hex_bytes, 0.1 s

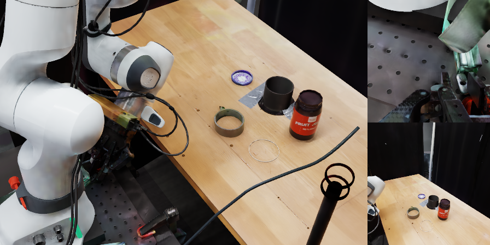R -208 958 783, -47 66 -59, -77 2 64, 26. Camera 973, 0 71 71, 100 -1 0

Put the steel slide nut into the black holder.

8027FC801800800800B04
